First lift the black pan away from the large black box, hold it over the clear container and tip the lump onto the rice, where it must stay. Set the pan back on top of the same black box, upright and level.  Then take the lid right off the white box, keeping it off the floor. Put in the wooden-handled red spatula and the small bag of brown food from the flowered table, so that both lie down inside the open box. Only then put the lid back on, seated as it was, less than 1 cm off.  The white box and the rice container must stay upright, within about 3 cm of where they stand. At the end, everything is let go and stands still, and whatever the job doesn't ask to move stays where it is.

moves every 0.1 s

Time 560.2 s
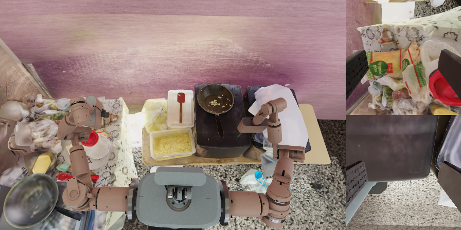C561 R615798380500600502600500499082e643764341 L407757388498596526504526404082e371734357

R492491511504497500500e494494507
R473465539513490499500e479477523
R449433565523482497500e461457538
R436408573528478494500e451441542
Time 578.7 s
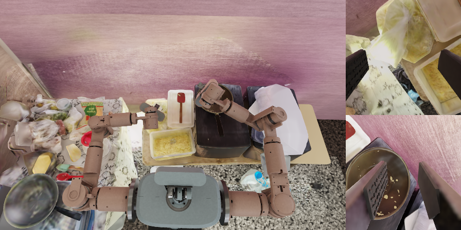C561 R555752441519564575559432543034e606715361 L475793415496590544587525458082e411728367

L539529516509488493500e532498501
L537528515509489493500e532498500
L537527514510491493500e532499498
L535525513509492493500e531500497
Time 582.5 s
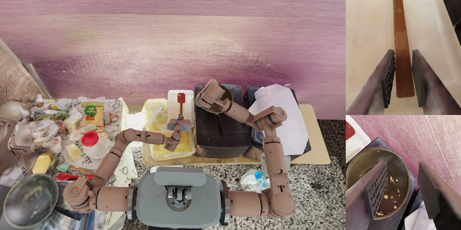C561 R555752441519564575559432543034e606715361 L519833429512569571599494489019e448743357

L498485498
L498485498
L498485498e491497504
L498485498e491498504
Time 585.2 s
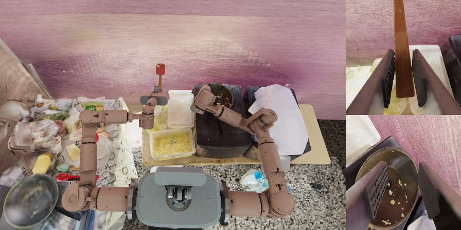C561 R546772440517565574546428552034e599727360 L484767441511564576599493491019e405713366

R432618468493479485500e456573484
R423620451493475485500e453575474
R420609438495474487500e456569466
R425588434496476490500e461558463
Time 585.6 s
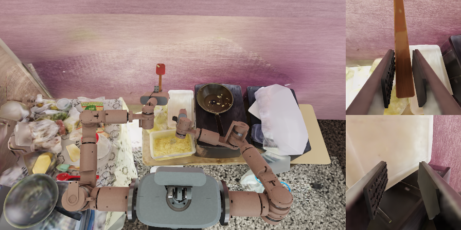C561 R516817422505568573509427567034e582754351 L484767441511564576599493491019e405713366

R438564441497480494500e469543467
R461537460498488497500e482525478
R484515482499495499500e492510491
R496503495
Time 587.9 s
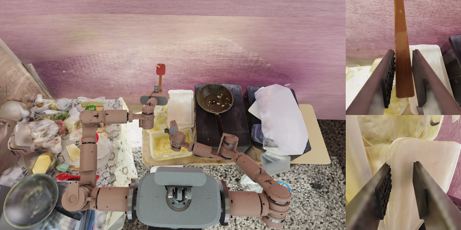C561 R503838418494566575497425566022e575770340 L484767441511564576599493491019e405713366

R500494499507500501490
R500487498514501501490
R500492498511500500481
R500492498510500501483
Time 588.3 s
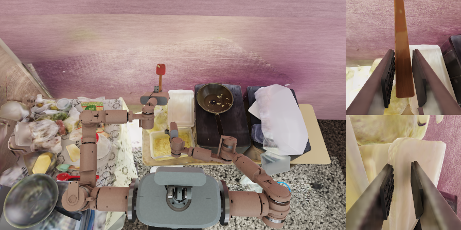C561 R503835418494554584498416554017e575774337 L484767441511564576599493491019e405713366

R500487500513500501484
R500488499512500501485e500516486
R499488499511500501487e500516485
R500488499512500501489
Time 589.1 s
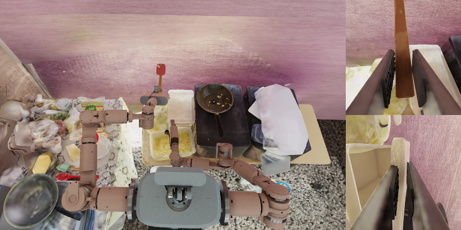C561 R503823419493521598501402521007e574781330 L484767441511564576599493491019e405713366

R498488499508499501494e499510488
R497488498506499501495
R497486498506498500495
R496485498506498500495
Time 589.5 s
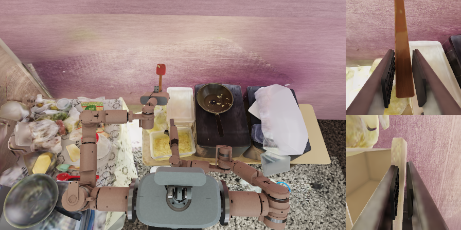C561 R502818418491512599502401513007e574783328 L484767441511564576599493491019e405713366

R496484499506498500495
R497485499506498500495e505507495
R497491499503498501495e504507494
hold
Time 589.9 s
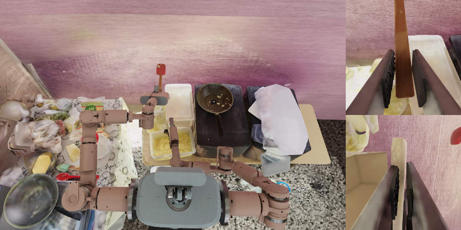C561 R501814418489506599502400507007e576784327 L484767441511564576599493491019e405713366

hold
hold
hold
R499494499e500502498
R497479496503500500495e501506493
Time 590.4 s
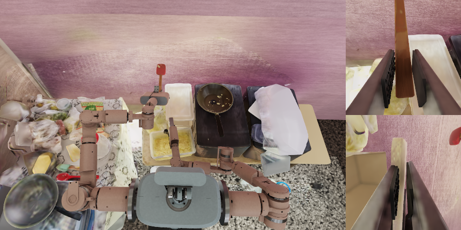C561 R500811418488506599501400506007e576786326 L484767441511564576599493491019e405713366

R499458494506502501495e502511487
R510438496509505501495e504515482
R531424502511510501495e506517479
R556418507513516500495e507518478
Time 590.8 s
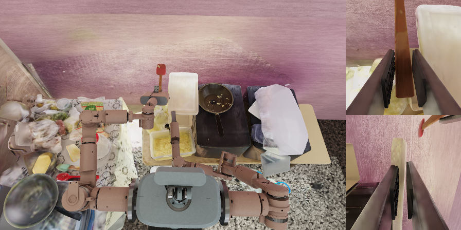C561 R508783417498491600499400491007e578791319 L484767441511564576599493491019e405713366

R576421508512520499495e507517478
R585433505510521498495e507515480
R578450501508519498495e506511484
R552472498505513498495e504507490
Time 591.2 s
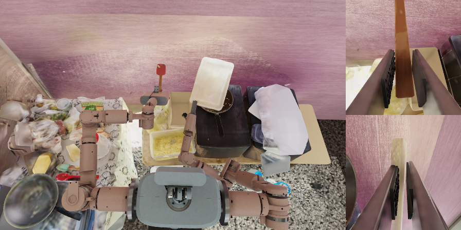C561 R539758418525477594491403479007e580796312 L484767441511564576599493491019e405713366

R521490499502505499495e502503495
R504498500
hold
hold
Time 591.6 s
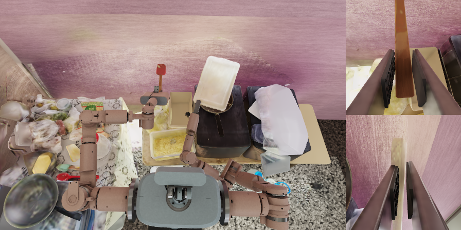C561 R542757418527476593490403478007e580797311 L484767441511564576599493491019e406714367

hold
L510520501500501499490e506508501
L532565501499505499490e521526504
L548601492497510499490e533540504
L541590485497509500490e528535502
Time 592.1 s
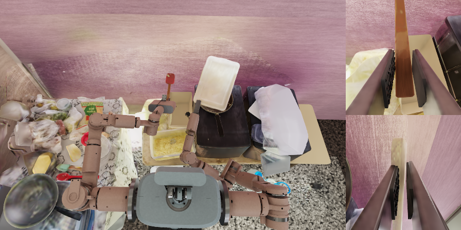C561 R542757418527476593490403478007e580797311 L497794439519566573598490483019e413722367

L518543490499505501490e514517500
L504510497
hold
hold
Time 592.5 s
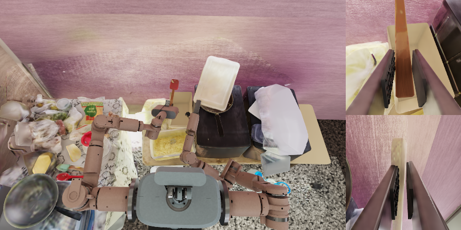C561 R542757418527476593490403478007e580797311 L501801437521566572597490480019e417727367

hold
L507517500500502500490e507506500
L524556494499507500490e521522498
L535587482498512501490e532534495
L529576477498511502490e528530494
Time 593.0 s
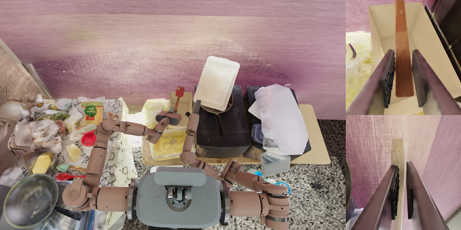C561 R542757418527476593490403478007e580797311 L509824433529567568595490470019e423734366

L514536486499506502490e513515497
L503508497
hold
hold
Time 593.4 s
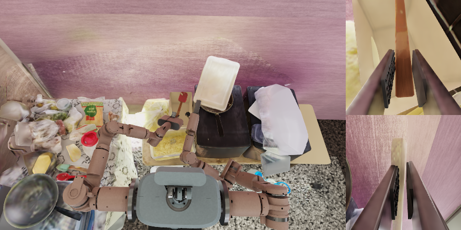C561 R542757418527476593490403478007e580797311 L512829431530568567594491467019e427737365

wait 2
L500506501498501501490
L500512502496501502490
L499514503495500503490
L500514502495501503490
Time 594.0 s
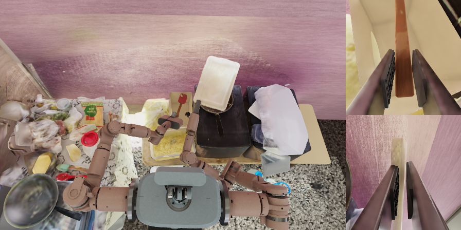C561 R542757418527476593490403478007e580797311 L511834432528572563594492467018e429737365

L500514503495501503490
L500510502496500502490
L501510502496500502490
L500512502496501503490
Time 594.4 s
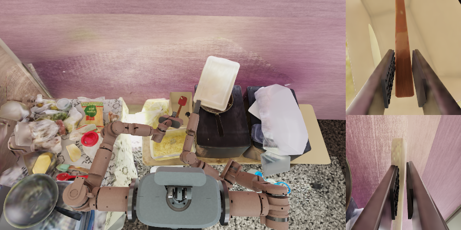C561 R542757418527476593490403478007e580797311 L511839433526577558594494466018e434736364

L500513502495501502490
L501514502495501502490
L500514503495500503490e514510494
L501510501496500502490e509511495
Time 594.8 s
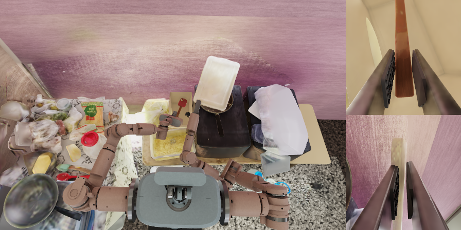C561 R542757418527476593490403478007e580797311 L510844434523582552593497464018e440738362

L501512500495499501490
L500514502495500502490
L502515501495500502490
L501515500495500502490
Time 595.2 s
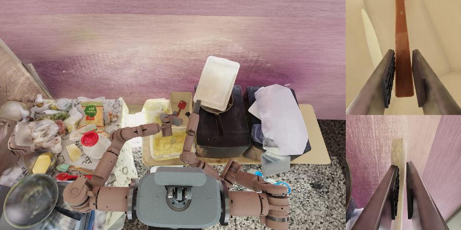C561 R542757418527476593490403478007e580797311 L510849436520586547593499462018e446744358

L502515500495499502490
L502512499495499501490
L504507496497498499514
L503503497499498499514
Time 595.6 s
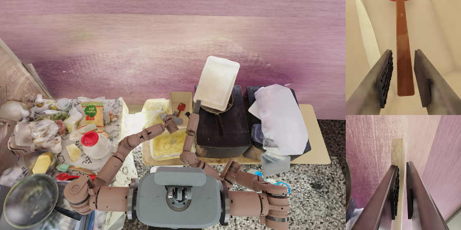C561 R542757418527476593490403478007e580797311 L510853435518589543593499464028e452751352

L500501499500500500507
hold
hold
hold
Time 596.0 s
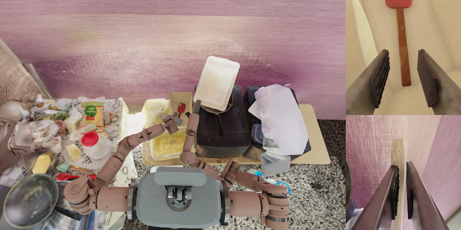C561 R542757418527476593490403478007e580797311 L511854435518589542593498464031e452751353

L500494499500500500528
L499488499500500500528
L498484501501501501509
L498484501
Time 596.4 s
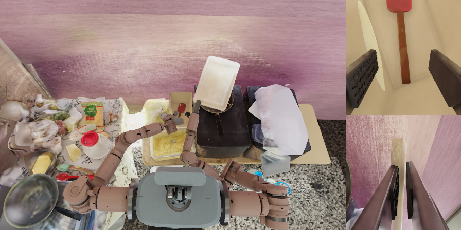C561 R542757418527476593490403478007e580797311 L510849434518589543593499464059e449745356

L499484500
L498484501e488490507
L498484501e488491507
L499486499
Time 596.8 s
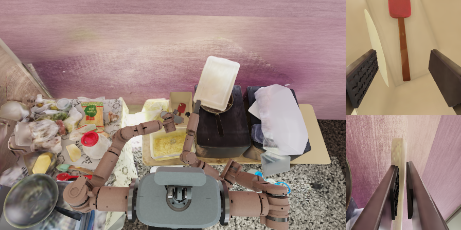C561 R542757418527476593490403478007e580797311 L510843434518588543593499463059e445741359

L499492500
L499497501
hold
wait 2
L500499500500501500500e499500500
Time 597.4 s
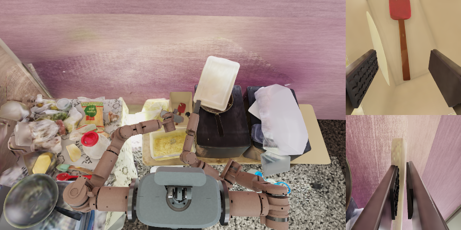C561 R542757418527476593490403478007e580797311 L510842434518588543593499463059e444739360

L500497500500504502500e499498501
L500493500501509505500e499496501
L500490499502513507500e498493502
L499487499502515509500e498491502
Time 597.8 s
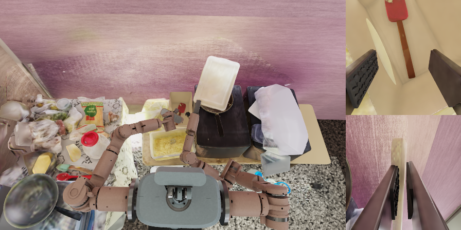C561 R542757418527476593490403478007e580797311 L509839434517589542586508449059e444737360

L499484499502517510500e499491502
L500482499502519510500e498490502
L499481499502521511500e497489502
L499482498502521511500e498489502
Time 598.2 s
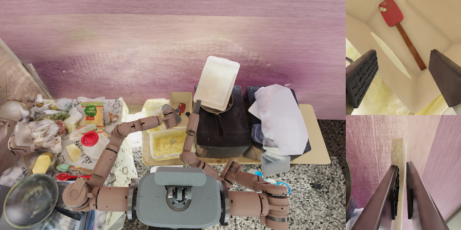C561 R542757418527476593490403478007e580797311 L509832433515590541564523427059e443733361

L500482498502520511500e498489502
L499483498502518510500e498490502
L500484498502516508500e497491502
L500487498502515507500e497492501
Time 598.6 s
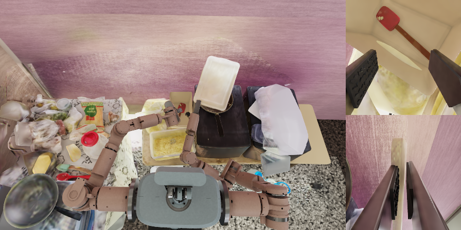C561 R542757418527476593490403478007e580797311 L509825432513591540539533414059e442730362

L499490499501511506500e499494501
L499494500500506503500e500497500
L500497500e500498500
hold
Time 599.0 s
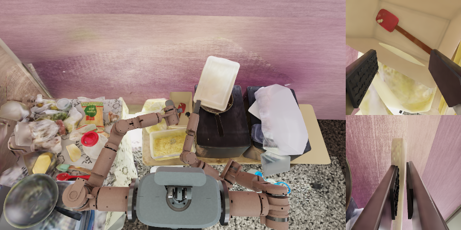C561 R542757418527476593490403478007e580797311 L508823432512591540530534411059e442728362

hold
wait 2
L495500501500500502500e499500500
L479500504500501505500e493499502
L459501508498503508500e483498505
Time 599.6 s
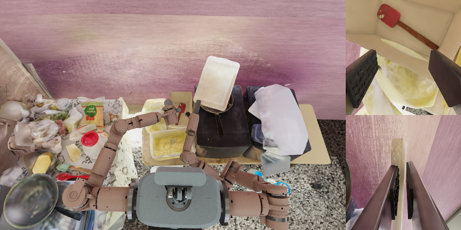C561 R542757418527476593490403478007e580797311 L503823433509592539526536410059e440728363

L438500511497503512500e475498507
L423499509495503514500e469498507
L412497506493505516500e463497507
L405495501490505516500e460497506
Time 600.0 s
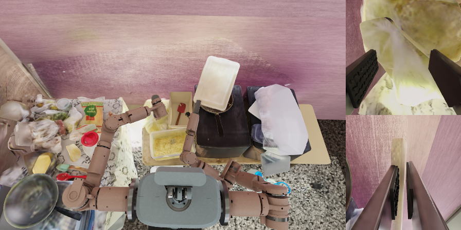C561 R542757418527476593490403478007e580797311 L470823437491594532511533406059e427727366

L402493494488505515500e458497504
L404491488487506514500e456497502
L407490484486506512500e457497500
L417490480486505510500e460497498
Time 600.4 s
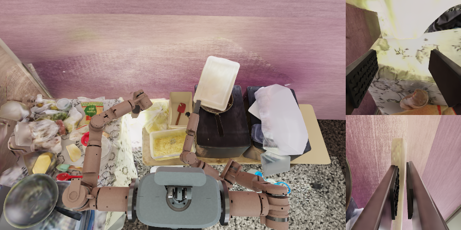C561 R542757418527476593490403478007e580797311 L432819433473595515495515401059e411726367

L427489479487504508500e465497497
L441490479489504506500e470498496
L457492483491503504500e477499497
L475495490495502502500e487499498
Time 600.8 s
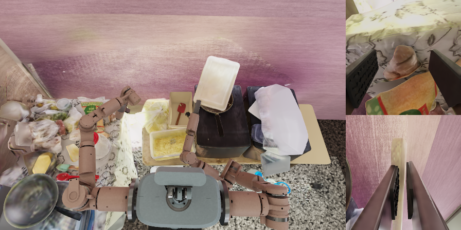C561 R542757418527476593490403478007e580797311 L410815426466594503488499401059e400725366

L490498496e494499499
L498499499
hold
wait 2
L498506501
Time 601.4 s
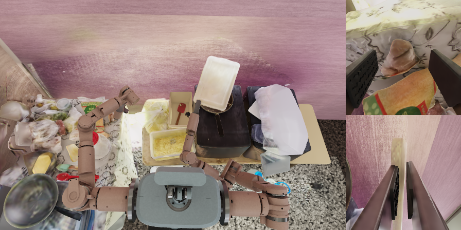C561 R542757418527476593490403478007e580797311 L409815425466594503488499401059e398725366

L497512501
L496514501
L496514501499501500500
L496515501
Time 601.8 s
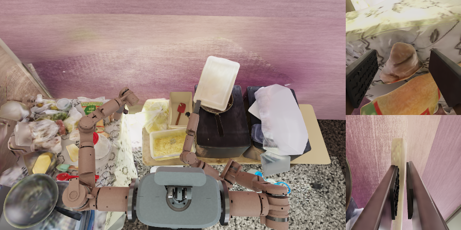C561 R542757418527476593490403478007e580797311 L407820426466594503487498401059e399728366

L497515501500501500500
L497514501
L496513501
L496512500
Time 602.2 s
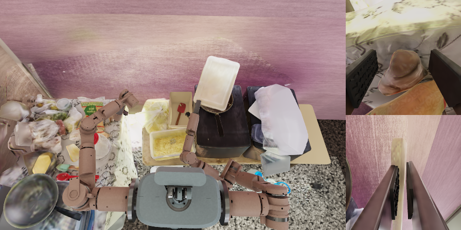C561 R542757418527476593490403478007e580797311 L406826427466594503487498401059e399731366

L497507499
L499502500500501500460
L500500500500501500460
L500500500500500500462
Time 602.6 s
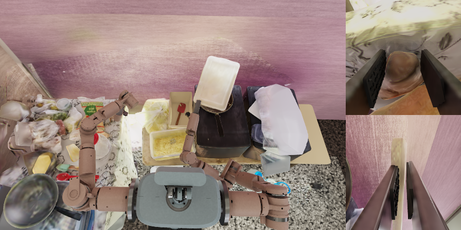C561 R542757418527476593490403478007e580797311 L405827427466594503486498401038e399732366

L500500500500500500462
L500500500500500500462
L501494500
L502489500
